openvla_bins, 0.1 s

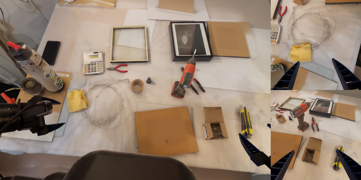R 398 141 505, -22 -49 84, 96 -28 9, 102. L -306 96 617, 49 7 87, 32 91 -25, 80. Camera 752, 0 -40 -92

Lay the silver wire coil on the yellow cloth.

128 128 128 128 128 128 255 141 130 136 125 125 150 178
